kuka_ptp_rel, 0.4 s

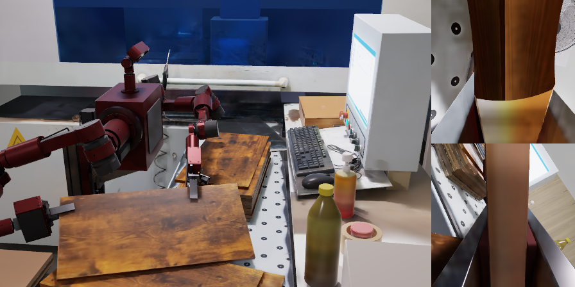R joints 20 -91 -5 -101 -15 -108 30, -50 -545 146, 87 49 10, 16 -46 87, 12. L joints -16 131 18 -48 69 -17 77, 308 -425 145, 14 -87 -48, 15 -46 88, 16. Camera 521 -1774 827, -10 93 -34, 99 10 0

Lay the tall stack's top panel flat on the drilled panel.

R: GRIP(0.0)
L: GRIP(36.4)
